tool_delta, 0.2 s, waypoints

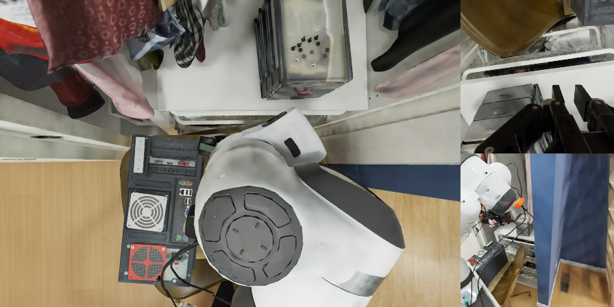R 68 558 29, 11 97 23, -98 7 17, 21. Camera 731, 8 100 2, 100 -8 0

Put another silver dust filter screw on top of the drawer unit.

R533516502502503499499
